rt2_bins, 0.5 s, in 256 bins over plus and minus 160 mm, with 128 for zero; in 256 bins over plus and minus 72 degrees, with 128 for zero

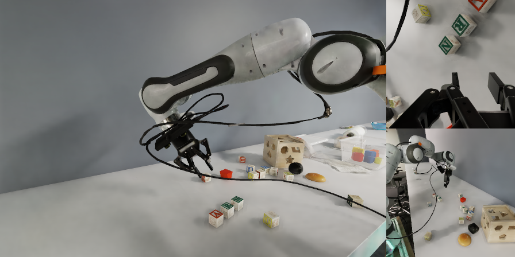R 557 156 110, -51 -33 -80, 58 55 -60, 42. Camera 142 590 372, 73 -66 -19, -67 -74 1

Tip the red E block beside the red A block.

0 181 94 121 89 66 101 131
